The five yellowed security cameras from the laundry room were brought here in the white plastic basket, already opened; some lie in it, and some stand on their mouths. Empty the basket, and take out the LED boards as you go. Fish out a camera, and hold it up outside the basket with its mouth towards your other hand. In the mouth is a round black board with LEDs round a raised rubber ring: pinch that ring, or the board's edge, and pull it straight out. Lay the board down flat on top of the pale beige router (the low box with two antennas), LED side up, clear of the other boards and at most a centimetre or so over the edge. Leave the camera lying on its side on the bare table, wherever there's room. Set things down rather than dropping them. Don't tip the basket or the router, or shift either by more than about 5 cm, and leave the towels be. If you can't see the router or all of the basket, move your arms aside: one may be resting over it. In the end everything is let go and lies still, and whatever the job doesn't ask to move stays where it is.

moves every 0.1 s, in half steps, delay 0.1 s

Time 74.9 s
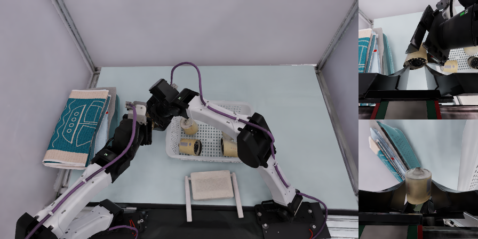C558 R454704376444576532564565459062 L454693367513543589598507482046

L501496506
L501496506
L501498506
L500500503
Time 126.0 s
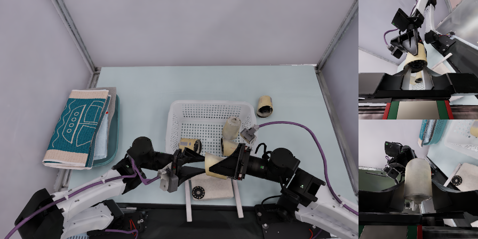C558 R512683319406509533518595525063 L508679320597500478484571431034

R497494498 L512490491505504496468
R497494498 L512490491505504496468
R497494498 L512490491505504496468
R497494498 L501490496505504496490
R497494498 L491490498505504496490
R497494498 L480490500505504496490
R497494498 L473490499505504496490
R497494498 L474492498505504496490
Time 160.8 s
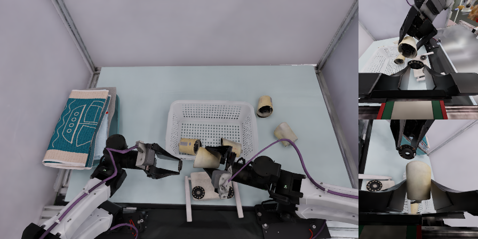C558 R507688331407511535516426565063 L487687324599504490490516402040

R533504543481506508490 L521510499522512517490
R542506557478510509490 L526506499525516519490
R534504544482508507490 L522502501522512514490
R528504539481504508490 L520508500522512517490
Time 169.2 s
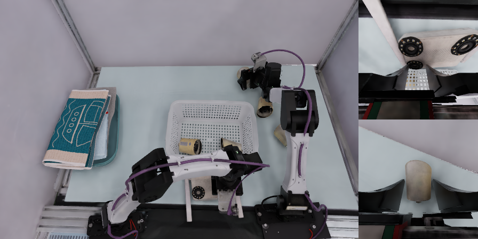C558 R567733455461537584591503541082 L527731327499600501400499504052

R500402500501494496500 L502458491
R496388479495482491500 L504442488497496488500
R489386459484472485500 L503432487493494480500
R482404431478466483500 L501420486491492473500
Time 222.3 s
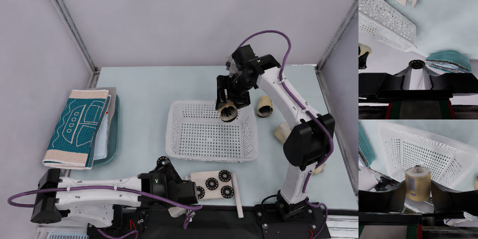C558 R530694382461589522592537514063 L475697328505577563413535464033

R577522508497494488490 L542516492477510500490
R581522509497494488490 L543516490476510502490
R580524508497492488490 L546516490474512501490
R593526511497492485490 L550518491473512502490
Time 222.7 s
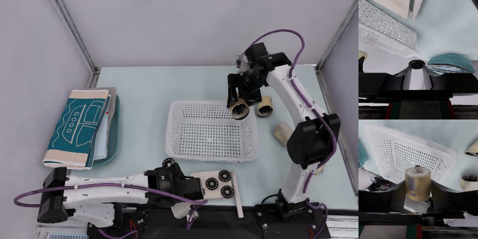C558 R541695385464590523593534515063 L479700327505582557411529465033

R580526508495494486490 L542516492476510502490
R581528509494492488490 L540516490476512502490
R581530509495492486490 L543516490474512501490
R595534515495492486490 L549518489472512501490
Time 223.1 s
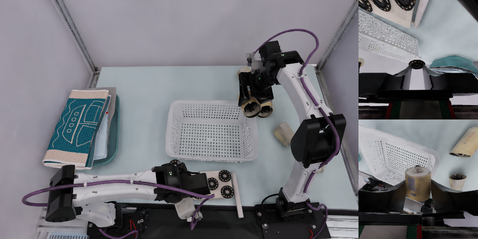C558 R553695387467591525594529517063 L484703326505588548408523468033

R579534513494494488490 L543514490477510500490
R579538515493492487490 L543516490474512501490
R578542517491492488490 L541518489474512501490
R591548522491492485490 L549518489472512501490
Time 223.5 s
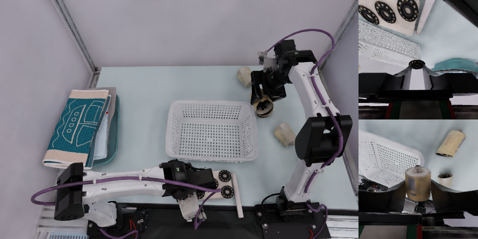C558 R564696389470591528595525519063 L489705326505592540406518470033

R580544521491494488490 L540516490476510502490
R583540523493494487490 L540520488475512503490
R582536525494492488490 L537520488473512502490
R592536531494492488490 L543524490472512504490
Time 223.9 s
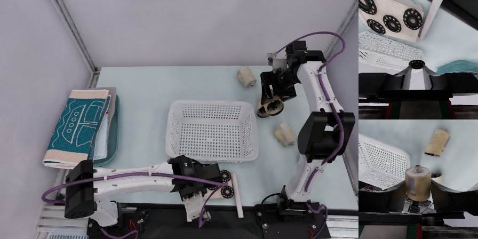C558 R575699391474593527596522519063 L494708325504595532404513474033

R580538524493494490490 L535520491476510502490
R583542521493494490490 L531524489475512503490
R582542518493492490490 L529528489472512504490
R593540526494492488490 L535532491469512504490
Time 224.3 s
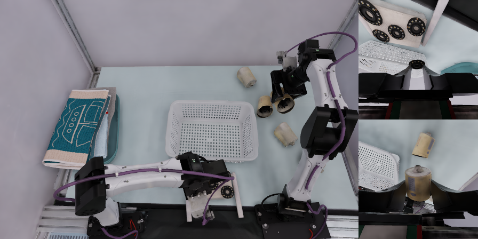C558 R587701395477593528596518520063 L498711325503597524403509477033

R581538522493494490490 L529528492475510503490
R583544521493494490490 L522540491475510503490
R581548517491494488490 L516546492473512502490
R591552522493494490490 L515558497470512502490
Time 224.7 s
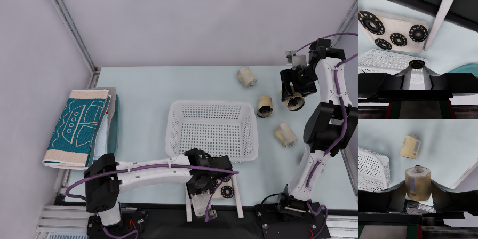C558 R597703398480593530597514521063 L501716326501599516402504481033

R579548518493496490490 L512552497476508502490
R567570514493496490490 L510548493479508501490
R551586512494494488490 L509544489480508500490
R551606516497494488490 L507544490480506500490
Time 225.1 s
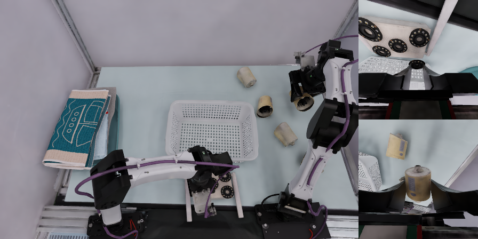C558 R608707400484594531597510522063 L502722327500600509401501485033

R537598511495494491490 L505538491482504501490
R534598511495496491490 L503532490484502501490
R529594512497496490490 L503524487487500500490
R522600507495498491490 L500520487487500500490
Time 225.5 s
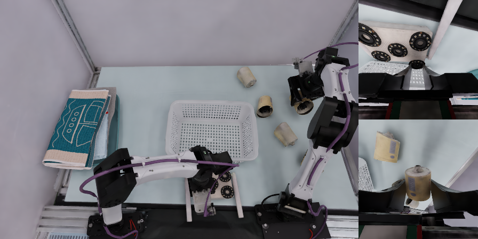C558 R611716401486594531597506524063 L503726327500600506401500488033

R518596503493498492490 L500520487487500500490
R518580506496498492490 L500520487489500501490
R515572509496498492490 L497520488489498501490
R512564504495498494490 L497518488489498501490
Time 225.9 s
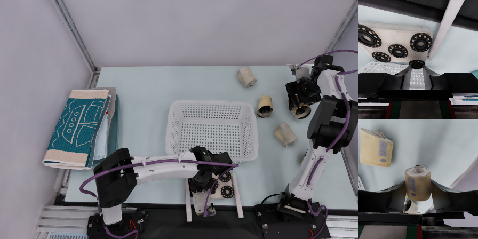C558 R612725401489594532597504524063 L503727327500600506401501488033

R512558501494498495490 L497522488489498501490
R511558499492498497490 L499524489489498501490
R510558497491498498490 L499526489489498501490
R508560496490498497490 L499524489489498501490
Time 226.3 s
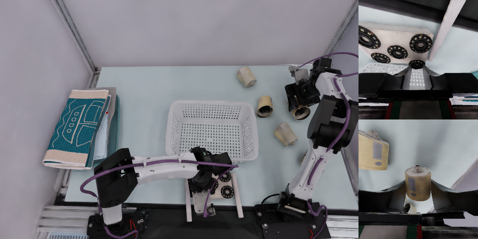C558 R613728402490594534597502524063 L503728327500600506401501488033

R506562495488498499490 L497520488489498501490
R508564493488498499490 L499516489489498501490
R509562492488498499490 L497514488489498501490
R506556492487498500490 L497514488489498501490
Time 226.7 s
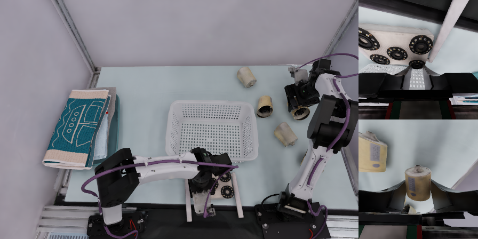C558 R613729403491593535597501524063 L503729327500600505401501488033

R506552492487498500490 L497514488489498501490
R506550492488498499490 L499512489489498501490
R506548492488498499490 L498508493492498501490
R505546494488498499490 L496504495
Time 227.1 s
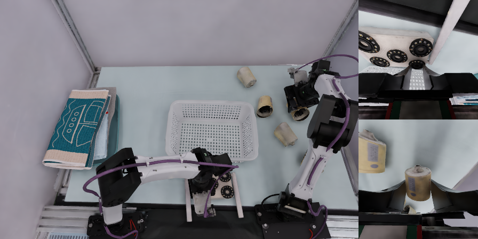C558 R613731403490593534597501524063 L503730326500600502401500488033

R505542491488498499490
R503530492490498500490
R502510497
hold
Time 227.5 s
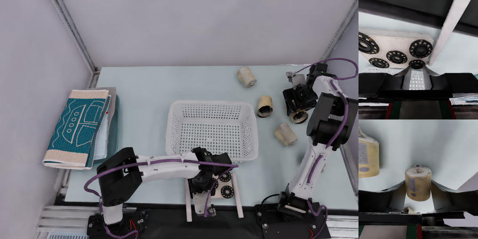C558 R613736402490595530597502525063 L503731326500600501401500487033

hold
hold
hold
hold
hold
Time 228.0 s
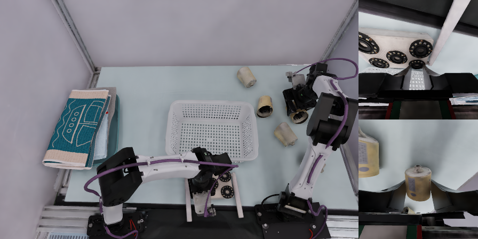C558 R613736402490595530597502525063 L503731326500600501401500487033

hold
hold
hold
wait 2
R501502498500500500520 L498498499500500500514
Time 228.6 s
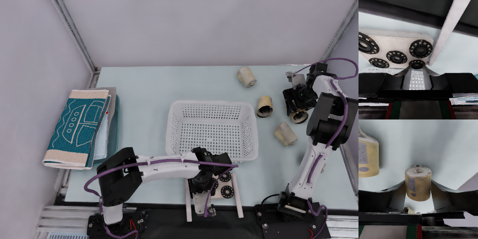C558 R613736402490595529597502526063 L503731326500600501401500487033

R498502499500500500520 L498498499500500500513
R498502499500500500519 L500498500500500500512
R497494500 L502498504
R498486503 L505496504
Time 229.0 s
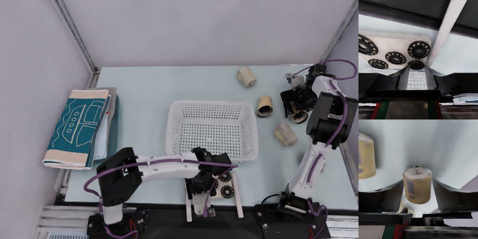C558 R614738401491596527597502526082 L502731325499600499401499487045

R498486503 L504498505
R498486503 L504498505
R498454503 L504478505
R499420502 L505458504
R498388503 L496420495
R500360507507502500500 L494386485
R498350503507502500500 L463376482504500495540
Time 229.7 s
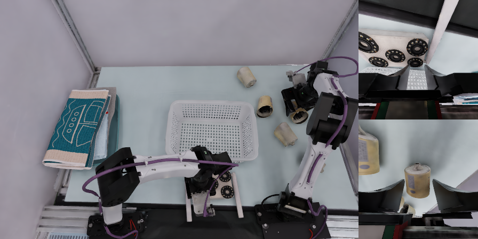C558 R614732402491596527597502526082 L501726325498600499401498487045

R493356492 L431380478503500500540
R489400484 L419414481500500503533
R487440477495500504500 L431444485501500506506
R487474475494500505500 L448472493500502507500
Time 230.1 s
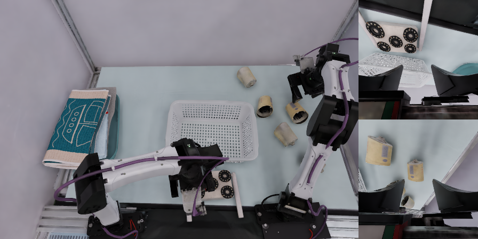C558 R615714405492594532597499526082 L495710323503600501401503487085

R489484481495500504500 L460490497498502509500
R495482491 L469494501500502507500
R494480495 L476492502
R497480498 L482488501
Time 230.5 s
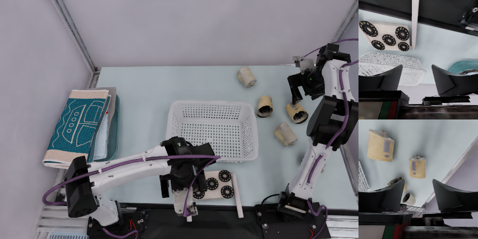C558 R614714402491596528597501526082 L489705321501600500401501487088

R497480500 L482488501
R499482504 L483490502
R499486504 L483492502
R499492504 L488496503
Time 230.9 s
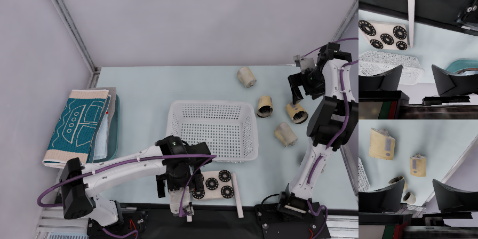C558 R614712401491596528597502526082 L486703321501600500401501487088

L492500504
R499504502 L496502505
R500504500 L499502504
L499502504
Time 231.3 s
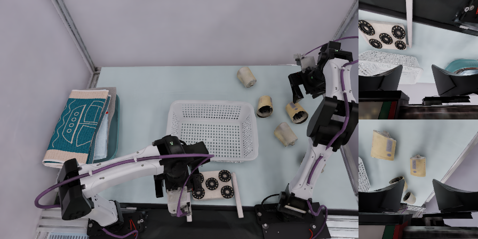C558 R614711402491595529597501526082 L485702321500600500401500487088

R500504500 L501502506
R500504500 L501502506
R500504500 L500502503
R500504500
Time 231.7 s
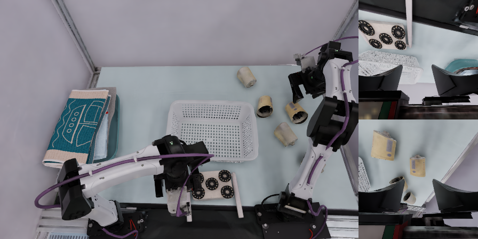C558 R614711402491595529597501526082 L485702321500600500401500487088

R500504500
R500504500
R500504500
R500504500
R500504500
hold
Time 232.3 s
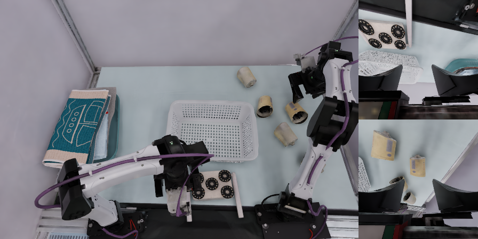C558 R614711402491595529597501526082 L484702321500600500401500487088

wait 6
R500504500
R498504499
R500504497
R500504497
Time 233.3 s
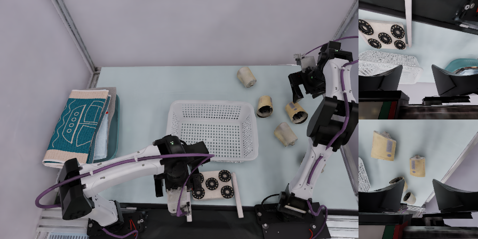C558 R614711402491595530597501526082 L484703321500600500401500487088

hold
hold
hold
hold
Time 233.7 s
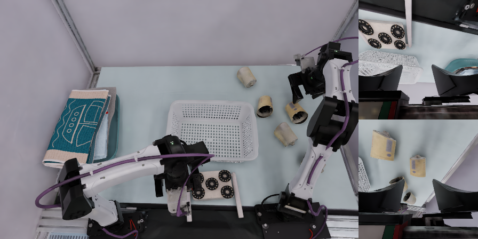C558 R614711402491595529597502526082 L484703321500600500401500487088

hold
hold
hold
hold
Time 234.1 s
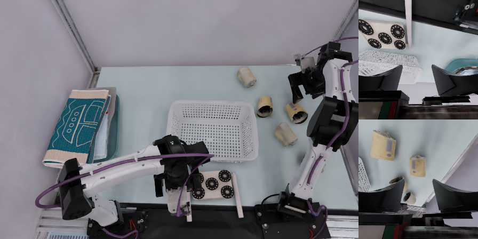C558 R614711402491595529597502526082 L484703321500600500401500487088

hold
hold
hold
hold
